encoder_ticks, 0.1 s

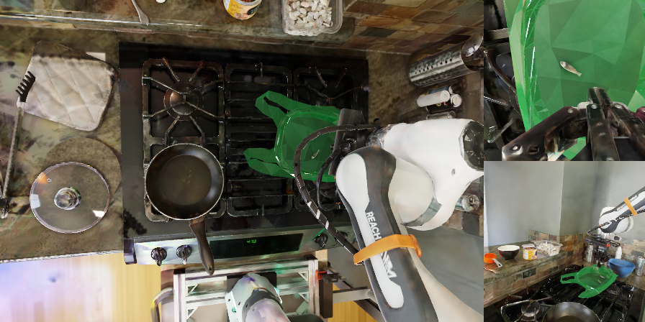R joints -21 -4 0 -133 1 131 80, 478 -177 160, 2 -1 -100, 98 -20 3, 5. Camera 452 209 770, -1 -21 -98, 0 -98 21
1810,1997,2053,539,2056,3537,2954,5

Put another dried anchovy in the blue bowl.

1810,1998,2051,554,2062,3507,2937,0
